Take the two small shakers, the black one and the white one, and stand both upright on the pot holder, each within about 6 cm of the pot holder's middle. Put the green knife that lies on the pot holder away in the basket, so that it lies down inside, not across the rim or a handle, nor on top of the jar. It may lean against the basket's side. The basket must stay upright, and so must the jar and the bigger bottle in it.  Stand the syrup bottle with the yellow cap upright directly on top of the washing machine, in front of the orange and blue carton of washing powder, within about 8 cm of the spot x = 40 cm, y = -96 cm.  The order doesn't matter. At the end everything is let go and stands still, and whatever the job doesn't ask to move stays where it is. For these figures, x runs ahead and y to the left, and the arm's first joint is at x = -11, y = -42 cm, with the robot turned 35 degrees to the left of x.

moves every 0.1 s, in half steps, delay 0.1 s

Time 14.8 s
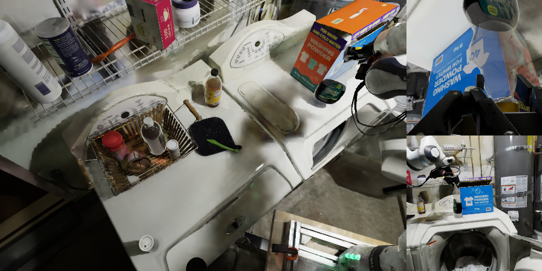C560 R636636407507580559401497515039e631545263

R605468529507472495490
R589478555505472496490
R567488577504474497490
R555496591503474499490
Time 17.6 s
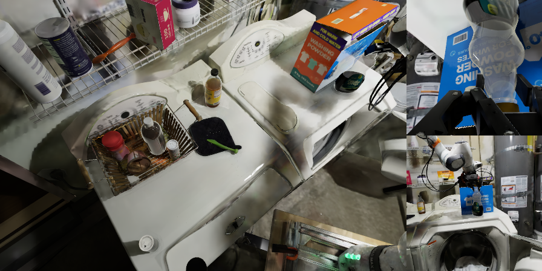C560 R664645429492579561401500488039e642554287

hold
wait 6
R499500497500500500527
R499500497500500500527
R499500497500500500527
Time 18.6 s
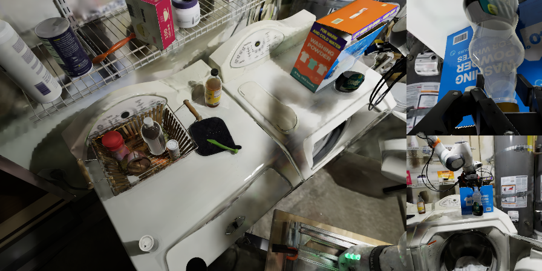C560 R664645430492578562401500488045e642554286

R498502495499500502521
R499512493497500501513
R499518493
R499520493
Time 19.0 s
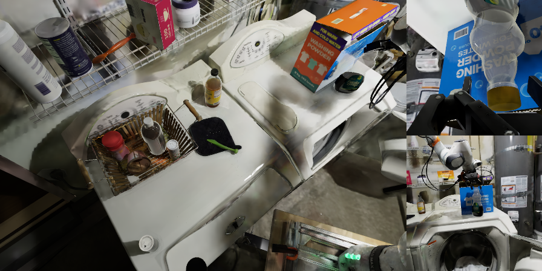C560 R664643430493578562401500488067e642554286

R499518493
R500514496
R501510498
R500504500
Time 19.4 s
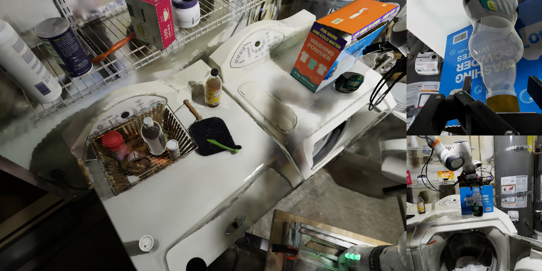C560 R664645429492579561401500488066e642554286

hold
hold
R502486492
R503474486
R504456475
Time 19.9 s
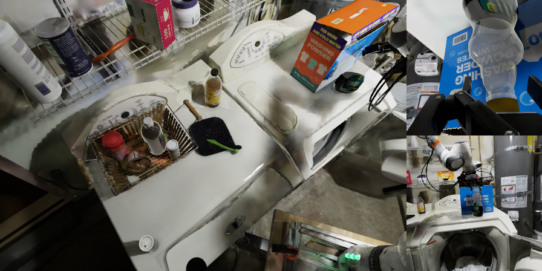C560 R664645429492579561401500488066e642554286

R504440463
R501428448
R498422436
R476428423
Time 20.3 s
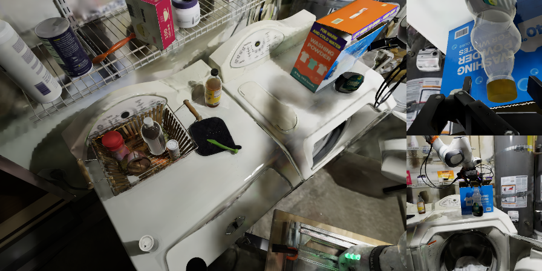C560 R665638427492578562401500487066e641552282

R456436413
R421454403494494499500
R392466396492488498500
R366482394492482498500
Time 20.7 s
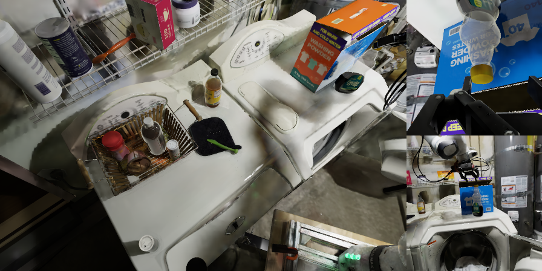C560 R656628417490578561401499484066e636547269

R356492393490480497500
R350502394490480497500
R351508397490480497500
R353512402491478495500
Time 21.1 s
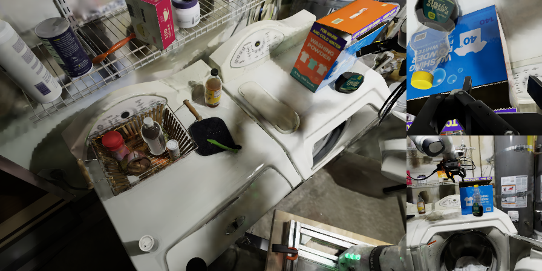C560 R636628406484581557404499474066e631544259

R354514408491478495500
R354516412493478496500
R354518417493480496500
R354518421493480496500
